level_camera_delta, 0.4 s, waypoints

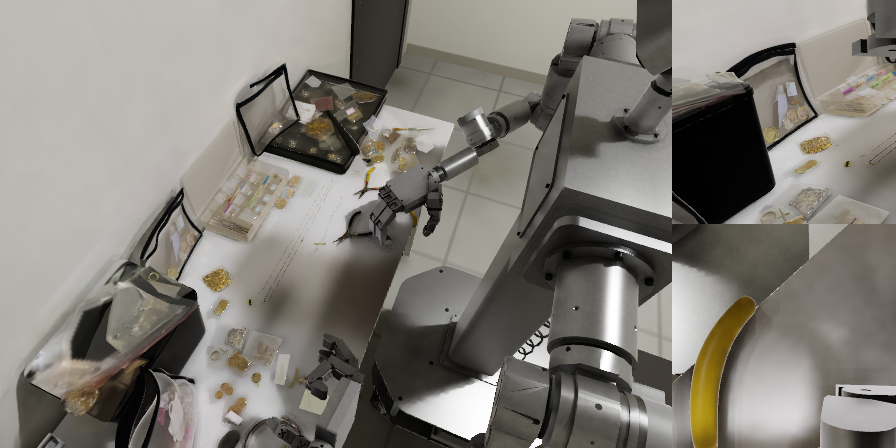R 187 920 652, 16 93 -32, 97 -20 -10, 79, tips -59 -49 146, -83 -139 145, -59 -159 143, -6 -90 63. L -69 805 223, -86 35 37, 39 -2 92, 129, tips -62 47 147, -95 192 126, -74 219 119, -11 105 32. Camera 954, 0 81 59, 100 0 0

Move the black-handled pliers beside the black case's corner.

R501493516501499500502t500499500i501501500m500500500r500500500 L502500501i500500500
